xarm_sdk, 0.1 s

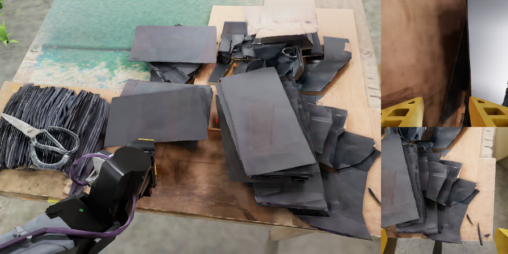R 270 -275 317, 47 1 -88, -1 -100 -2, 93. L 266 128 49, 78 -8 -62, 62 1 78, 37. Camera 67 -5 568, 47 8 -88, 8 -100 -5
right.set_servo_cartesian([270.4, -274.9, 316.9, -178.9, -27.8, -1.0])
right.set_gripper_position(849)
left.set_servo_cartesian([266.3, 128.4, 49.1, 128.4, 3.3, 87.1])
left.set_gripper_position(342)

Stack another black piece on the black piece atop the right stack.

right.set_servo_cartesian([270.3, -274.9, 317.0, -178.9, -27.8, -1.0])
right.set_gripper_position(850)
left.set_servo_cartesian([274.8, 125.2, 65.0, 123.6, 5.6, 87.7])
left.set_gripper_position(345)
